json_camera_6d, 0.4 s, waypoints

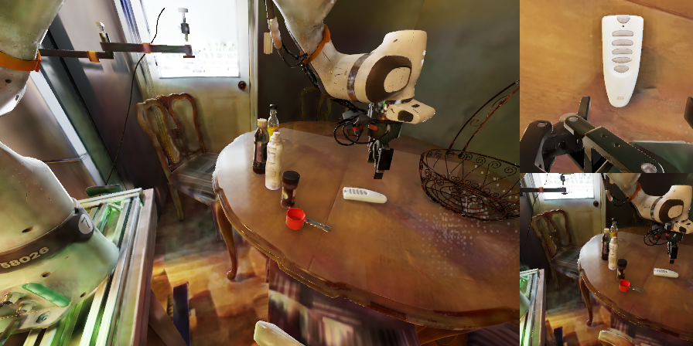R 351 -8 571, 12 84 53, 29 -54 79, 88. Camera 412, 1 -84 -55
{"arm": {"position": [0.351, -0.008, 0.571], "rotation": [-0.950, -0.059, 0.306, 0.288, -0.541, 0.790], "gripper": 0.088}}

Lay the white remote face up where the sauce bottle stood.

{"arm": {"position": [0.341, -0.011, 0.566], "rotation": [-0.956, -0.074, 0.283, 0.278, -0.525, 0.804], "gripper": 0.088}}
